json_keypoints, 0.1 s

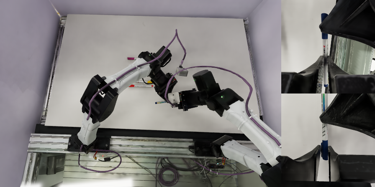R 213 -123 118, 11 60 -79, 95 17 26, 13. L 217 -69 114, -46 -67 -58, -70 -12 71, 9. Camera 3 47 880, 29 2 -96, 4 -100 -1
{"right": {"points": [200.0, -195.1, 212.7, 196.9, -125.8, 113.4, 228.6, -120.2, 121.9]}, "left": {"points": [272.5, 11.7, 183.3, 206.6, -70.7, 124.2, 226.9, -67.1, 103.7]}}

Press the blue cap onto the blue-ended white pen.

{"right": {"points": [199.3, -195.9, 212.3, 202.4, -126.5, 114.0, 221.5, -123.2, 118.9]}, "left": {"points": [271.3, 13.6, 182.5, 208.6, -67.4, 119.2, 222.4, -64.5, 105.1]}}
